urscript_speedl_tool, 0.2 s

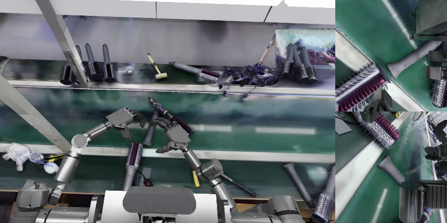R -23 1088 434, -70 71 -3, 8 3 -100, 122, tips -61 -29 152, -101 -166 146, -77 -188 143, -6 -90 65. L -159 1090 482, 27 87 -41, 39 29 87, 80, tips -58 69 138, -75 157 130, -54 186 130, -11 105 33. Camera 1227, 2 87 48, 100 -2 0

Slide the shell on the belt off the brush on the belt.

speedl(in_tool([0.040, -0.027, -0.023, -0.06, 0.06, 0.31]), a=5) # right
rq_move(0) # right
set_thumb([0.000, 0.000, 0.000]) # right
set_index([0.000, 0.000, 0.000]) # right
set_middle([0.000, 0.000, 0.000]) # right
set_ring([0.000, 0.000, 0.000]) # right
speedl(in_tool([-0.019, 0.027, 0.010, -0.02, 0.10, -0.02]), a=5) # left
rq_move(94) # left
set_thumb([0.000, 0.000, 0.000]) # left
set_index([0.000, 0.000, 0.000]) # left
set_middle([0.000, 0.000, 0.000]) # left
set_ring([0.000, 0.000, 0.000]) # left
